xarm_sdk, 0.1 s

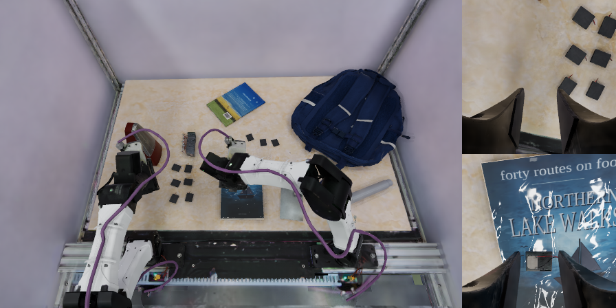R 245 45 48, 51 -3 -86, -8 -100 -2, 39. L 207 323 128, 62 12 -78, 25 -97 5, 36. Camera -156 21 970, 49 3 -87, 1 -100 -3
right.set_servo_cartesian([244.6, 44.5, 47.8, -179.0, -31.0, -5.3])
right.set_gripper_position(374)
left.set_servo_cartesian([207.5, 322.5, 127.8, 176.3, -38.7, 16.6])
left.set_gripper_position(338)

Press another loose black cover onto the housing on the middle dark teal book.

right.set_servo_cartesian([318.2, 24.3, 58.2, -177.4, -29.2, 1.6])
right.set_gripper_position(371)
left.set_servo_cartesian([193.7, 379.8, 126.3, 179.9, -42.0, 23.7])
left.set_gripper_position(344)
